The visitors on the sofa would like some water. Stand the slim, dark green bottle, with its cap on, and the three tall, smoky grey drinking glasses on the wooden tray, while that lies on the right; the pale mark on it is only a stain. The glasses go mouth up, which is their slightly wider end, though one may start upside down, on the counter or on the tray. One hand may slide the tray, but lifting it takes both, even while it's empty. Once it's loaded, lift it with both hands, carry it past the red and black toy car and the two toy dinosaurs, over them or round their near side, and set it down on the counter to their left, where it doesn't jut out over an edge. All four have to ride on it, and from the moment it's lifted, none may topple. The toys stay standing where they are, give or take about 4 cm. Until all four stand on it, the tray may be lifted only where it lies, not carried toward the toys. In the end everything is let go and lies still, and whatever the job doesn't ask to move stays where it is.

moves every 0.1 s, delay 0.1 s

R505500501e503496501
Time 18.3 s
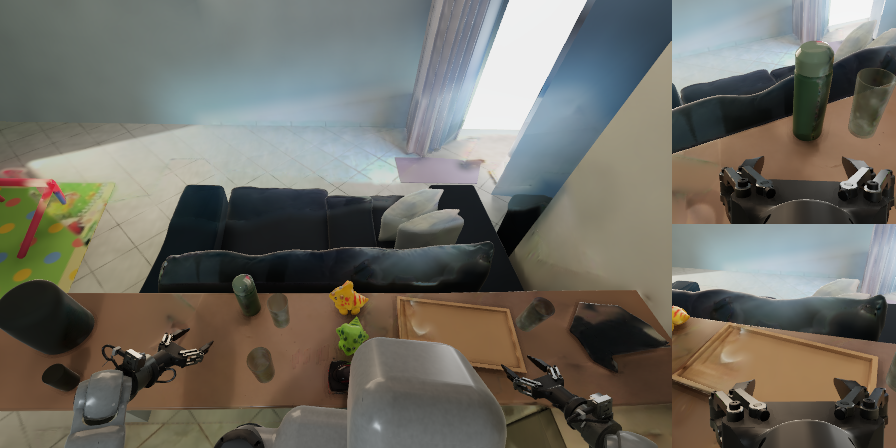C549 R638734325475556579596502529090e619702182 L409737340534560573591500458089e403702203

R519500503498500499500e513485506
R537501507496500498500e525471513
R550500514495500496500e535460523
R558500522495500496500e542454533
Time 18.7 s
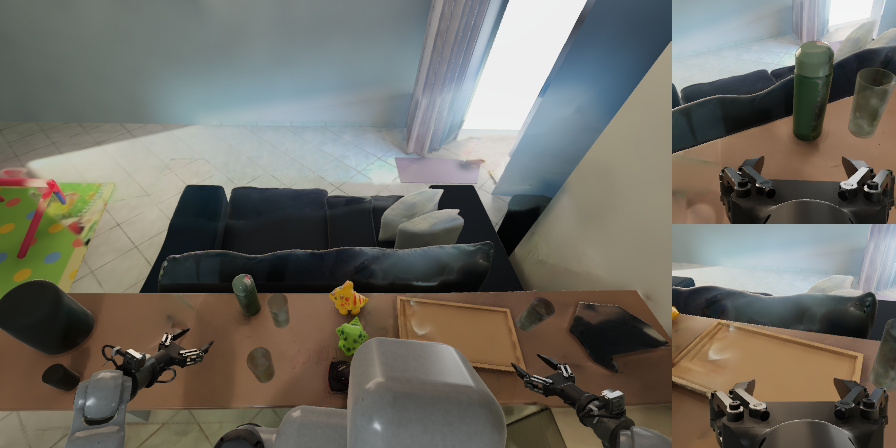C549 R651733327477560577596501528090e627693188 L409737340534560573591500458089e403702203

R560501532495499497500e545454545
R558505540495499497500e545459555
R550510548496499498500e541468562
R541517550497499500500e535478564
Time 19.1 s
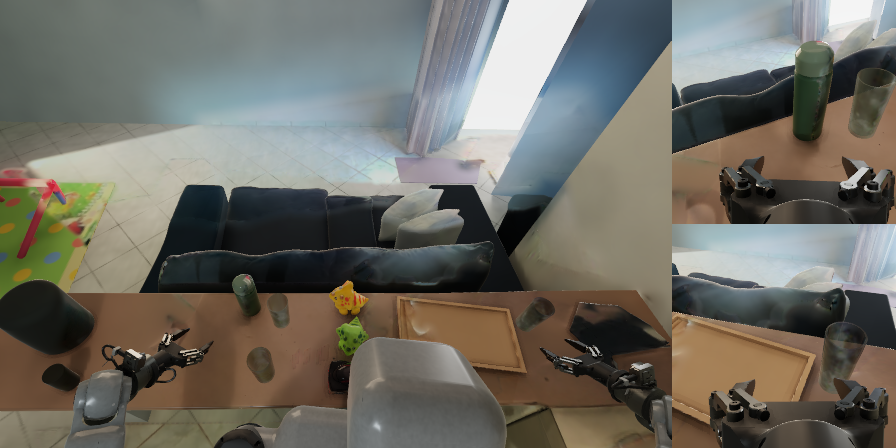C549 R675733342479564574596498529090e643678206 L409737340534560573591500458089e403702203

R532523548e529489561
R524527542498499502500e522498554
R516525532e515503542
R509518519e508503526
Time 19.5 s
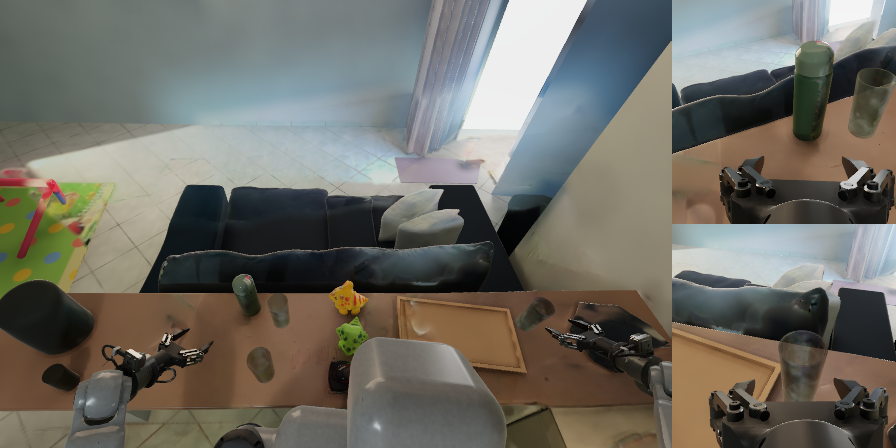C549 R687741358477565573596500529090e653674224 L409737340534560573591500458089e403702203

R502509508e503501511
R500502502
R500500501
hold
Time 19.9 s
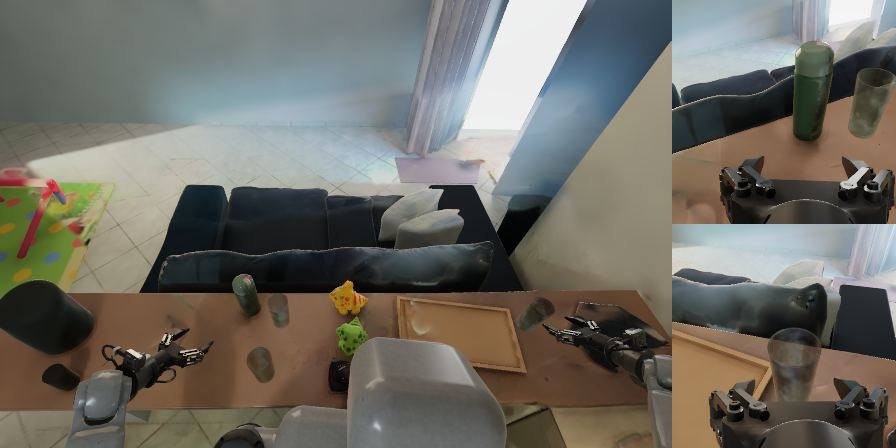C549 R687743360477565572595501530090e655675230 L409737340534560573591500458089e403702203

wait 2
R499504505
R498507509
R495513515
R494517518
R491519520
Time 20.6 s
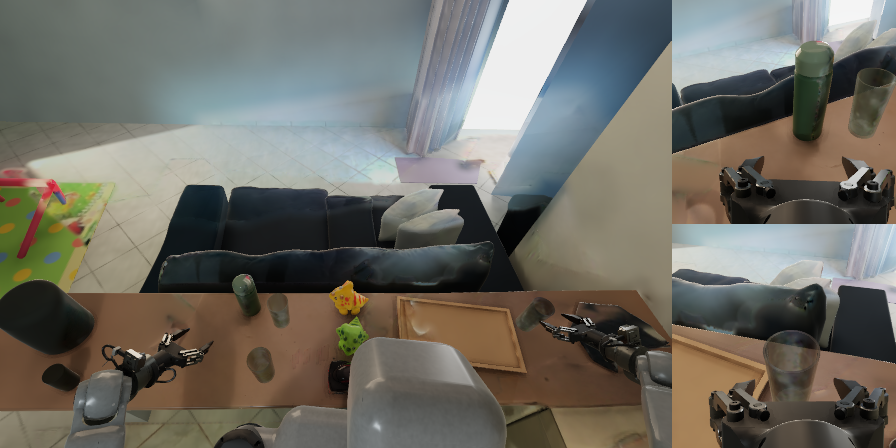C549 R687746364477565573596500529090e655676233 L409737340534560573591500458089e403702203

R491519520
R492518519
R492518518
R494513513
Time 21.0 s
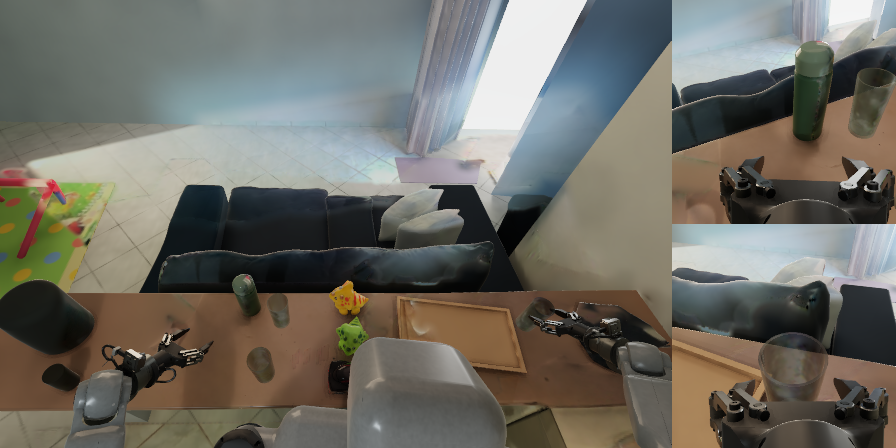C549 R684753372477565573596500529090e657679239 L409737340534560573591500458089e403702203

R495509508
R499504503500500500460
R500503500500500500460
R501502499500501500460
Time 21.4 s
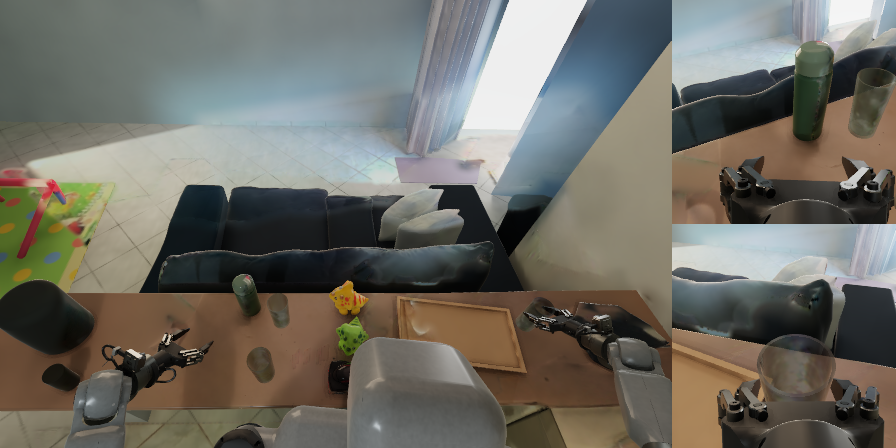C549 R683755375477565573595501530073e658681242 L409737340534560573591500458089e403702203

R501502499500501500460
R499502499500500500460
R499502498499500500460
R500502498
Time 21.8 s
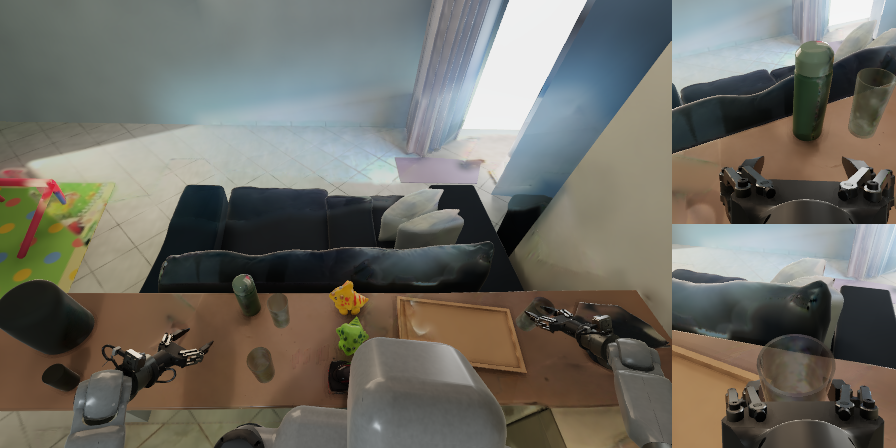C549 R683755375477564573596501529067e658681241 L409737340534560573591500458089e403702203

hold
R500494499
R500487499
R500478501
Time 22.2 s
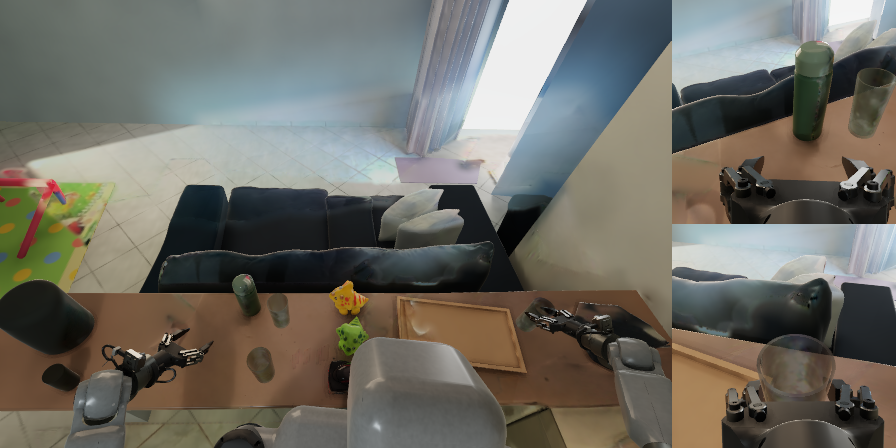C549 R683755374477566572596501529067e658681241 L409737340534560573591500458089e403702203

R501471504
R501476504
R501485504
R501492503
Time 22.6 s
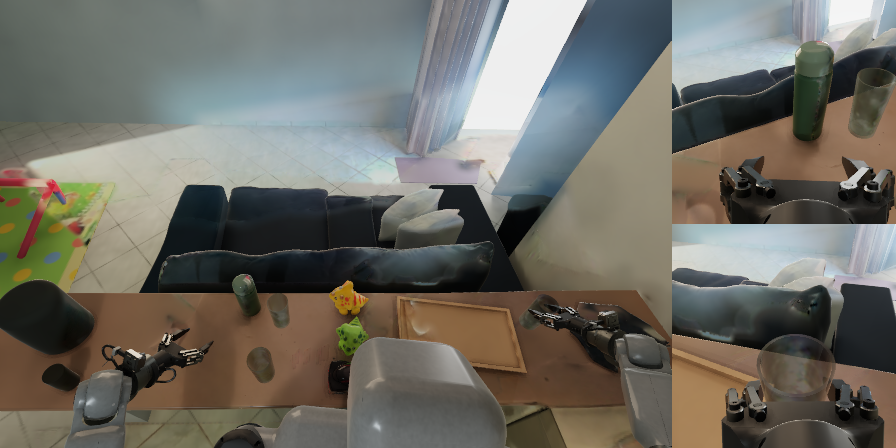C549 R683749374477566572596501529067e657680240 L409737340534560573591500458089e403702203

R501493503
R501493503
R501493503
R501493503
R501495502
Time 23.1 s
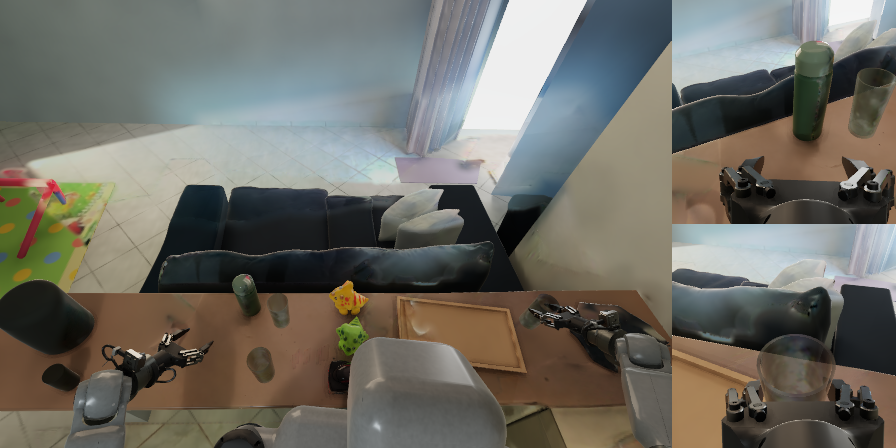C549 R683748375477565572596501529067e657680240 L409737340534560573591500458089e403702203

R501497501
R501498501
hold
hold
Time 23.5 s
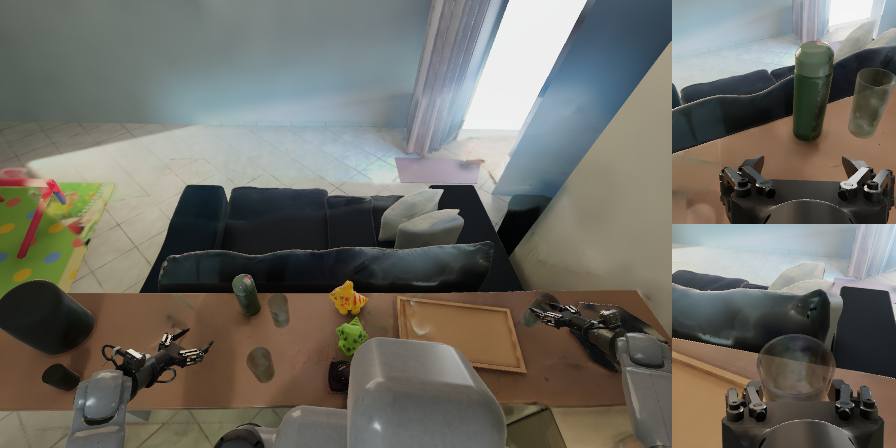C549 R683747375477565573596501529067e657681240 L409737340534560573591500458089e403702203

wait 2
R476500506501493501490e501503505
R418499516501476502490e502510518
R357500518500458502490e503518534
R394498514501470502490e502513527
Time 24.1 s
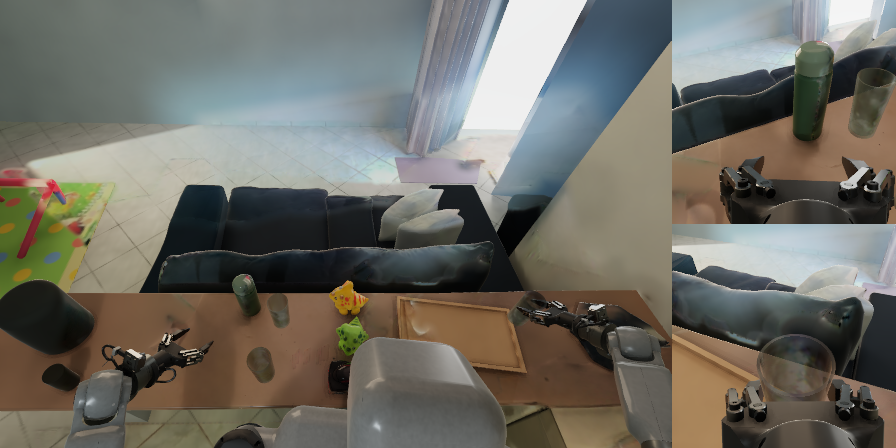C549 R655747378455565562582502557067e658683245 L409737340534560573591500458089e403702203

R396495501501469501490e501513529
R390496483500462498490e499515531
R400494485501467499490e499515530
R456499494501486500490e499508514
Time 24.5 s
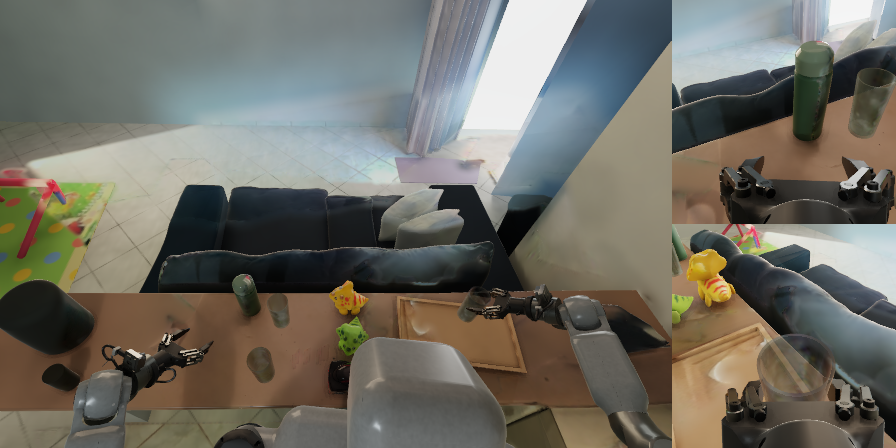C549 R620745377435565540553501585067e658688254 L409737340534560573591500458089e403702203

R491503498
R499503499
R499503499
R499502499
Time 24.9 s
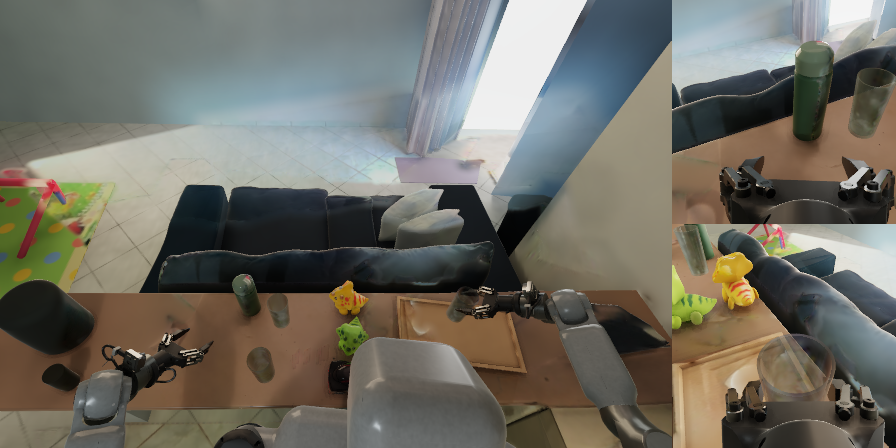C549 R613745376432564536547501588067e658689257 L409737340534560573591500458089e403702203

R499502500
R499502500
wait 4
R500505500
R500509500
R500513500
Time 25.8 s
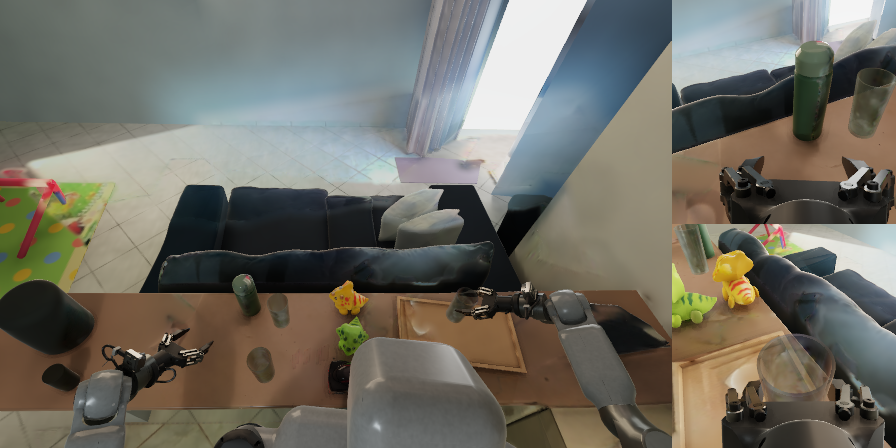C549 R613747376432565535547501588067e658690258 L409737340534560573591500458089e403702203

R500515500
R500512500
R500509499
R500504500500500500524
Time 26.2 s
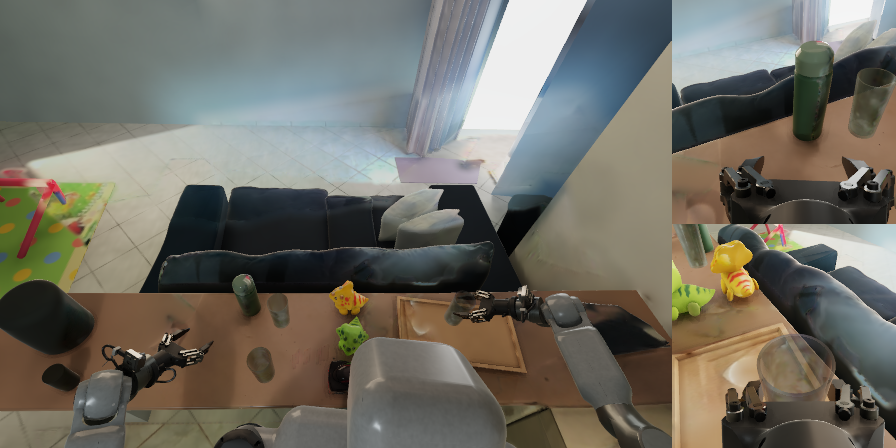C549 R613752376432565535547501588067e658690258 L409737340534560573591500458089e403702203

R500502500500500500524
R500502500500500500520
R501502500500500500506
R502499499
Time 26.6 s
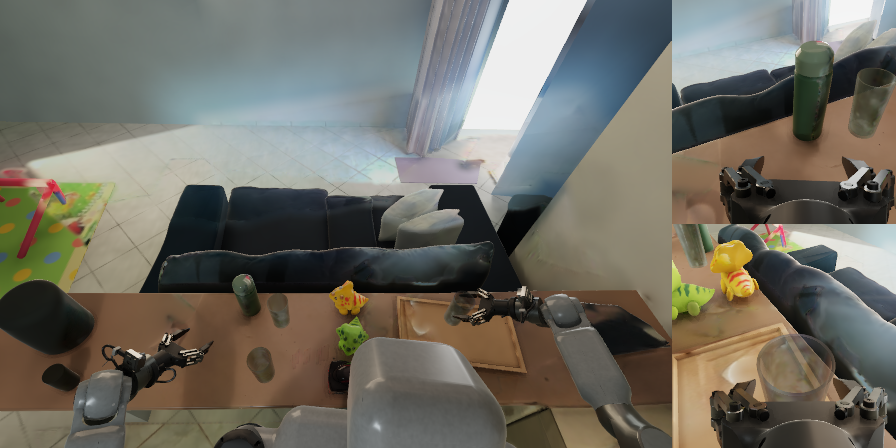C549 R613752376432564535547500589089e658690258 L409737340534560573591500458089e403702203

R503496498
R506486497
R510477497
R511473498
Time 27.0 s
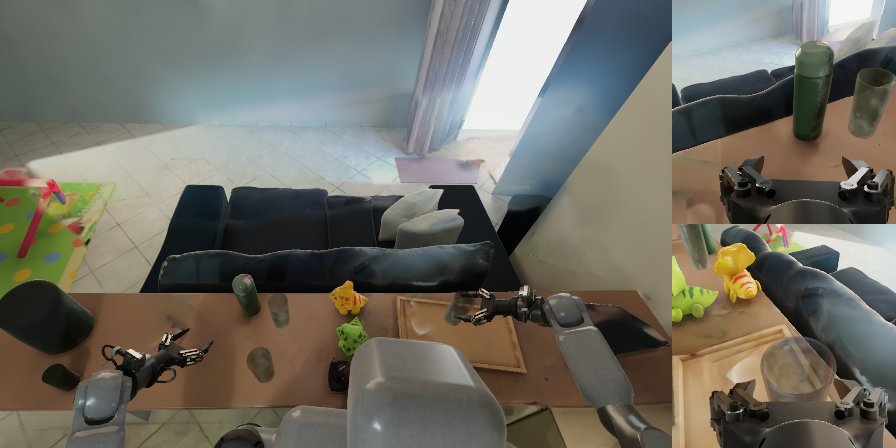C549 R614749375432564534546502589089e658690257 L409737340534560573591500458089e403702203

R510473498
R508472499
R506471500
R505478500
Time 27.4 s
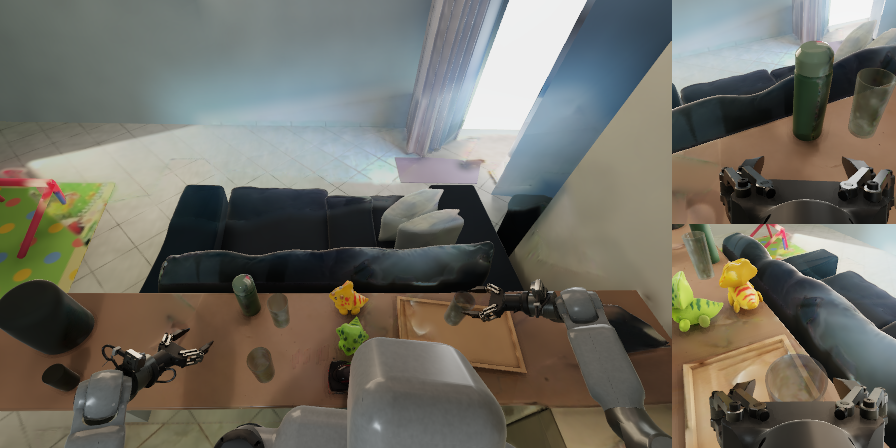C549 R616737374432564534546502589089e658688256 L409737340534560573591500458089e403702203

R504485500
R504494500
R503497500
R502499500
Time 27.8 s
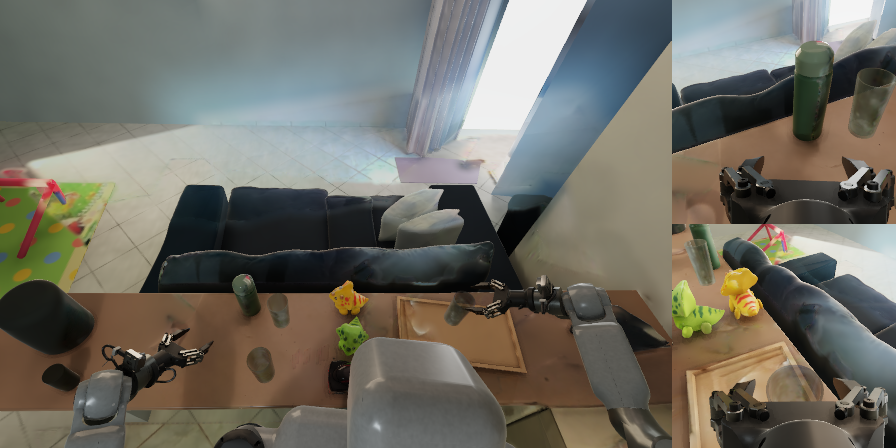C549 R617733374432564535546501589089e658688256 L409737340534560573591500458089e403702203

R502499500
R502499500
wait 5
R494501503e500501503
R475503513500498502500e499505515
R446506524501495505500e496511531
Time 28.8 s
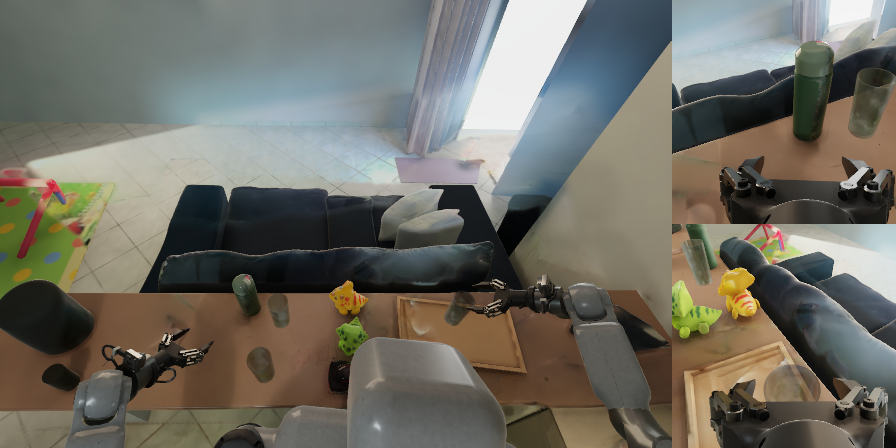C549 R616733375432564536547501588089e658689258 L409737340534560573591500458089e403702203

R416507532501491507500e492515548
R392507533500489507500e487516560
R372505530500487507500e479515570
R356503519500484506500e470512576
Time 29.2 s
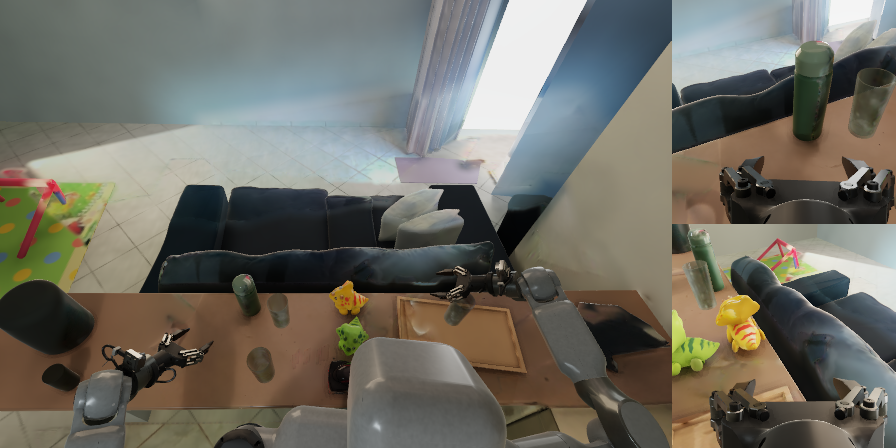C549 R585736390424558530539503592089e654693276 L409737340534560573591500458089e403702203

R348502505499483503500e461507579
R346501489500483501500e453501577
R350501474501482499500e447495572
R363506460500483496500e442490565
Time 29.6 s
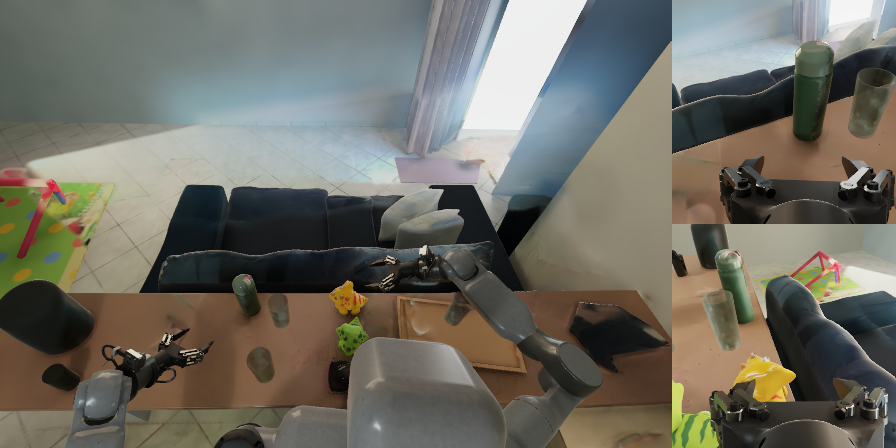C549 R528737394418555515521505598089e640695305 L409737340534560573591500458089e403702203

R379507452501484495500e441487556
R399509449502485494500e444486545
R421511452502488494500e451486534
R443510460502490495500e461488524
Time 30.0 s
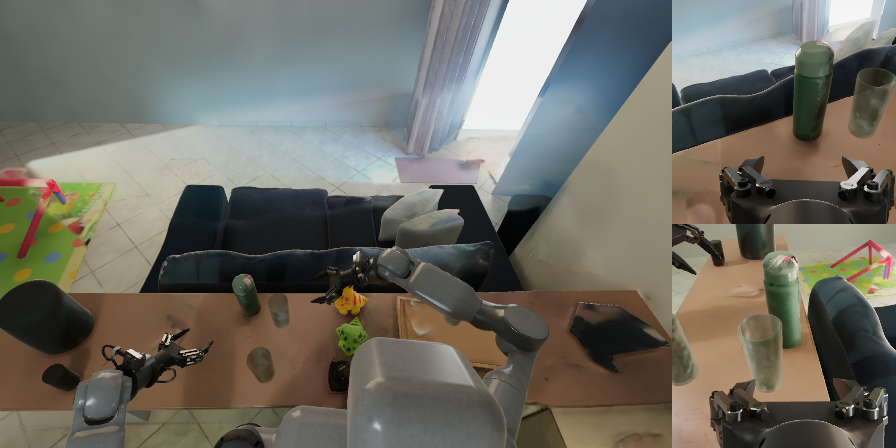C549 R481741378421562500502502600089e619691326 L409737340534560573591500458089e403702203

R467507473501493496500e475492514
R485503488501497498500e489497506
R495501495
R498501497
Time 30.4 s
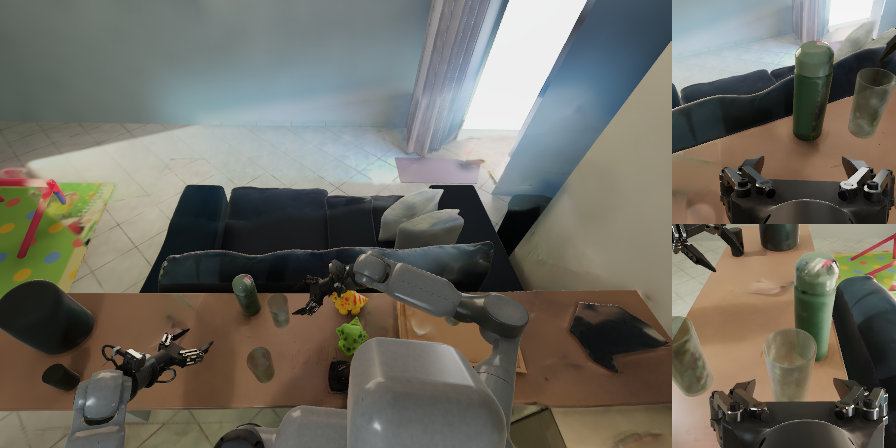C549 R472743372424565497497501600089e612688331 L409737340534560573591500458089e403702203

R498501497
R499501497
R499501497
R499501498
hold
